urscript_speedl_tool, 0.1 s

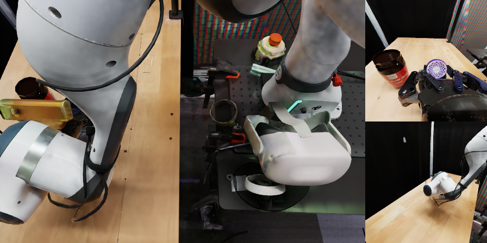R -272 537 349, 6 38 92, 100 -3 -5, 66. Camera 621, 0 89 46, 100 0 0

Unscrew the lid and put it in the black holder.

speedl(in_tool([-0.006, -0.001, 0.002, 0.01, 0.05, -0.01]), a=5)
rq_move(178)
